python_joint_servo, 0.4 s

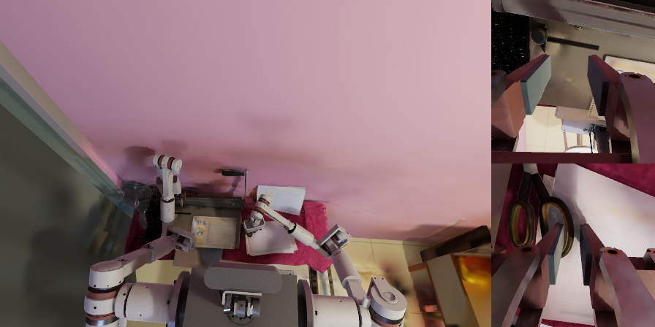R joints 142 -92 -145 -90 42 115 45, 343 -25 23, 8 3 -100, 35 -94 0, 15. L joints -119 -103 102 -115 2 154 -25, 407 327 169, -15 -3 -99, 17 -99 0, 34. Camera -17 -2 1323, 49 2 -87, 6 -100 1
right.servo_j([2.477, -1.606, -2.531, -1.571, 0.725, 2.002, 0.792])
right.gripper.move(0.015)
left.servo_j([-2.073, -1.795, 1.786, -2.015, 0.040, 2.690, -0.440])
left.gripper.move(0.034)

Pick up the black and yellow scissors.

right.servo_j([2.473, -1.603, -2.522, -1.567, 0.722, 1.992, 0.783])
right.gripper.move(0.000)
left.servo_j([-2.065, -1.794, 1.784, -2.018, 0.038, 2.689, -0.438])
left.gripper.move(0.035)
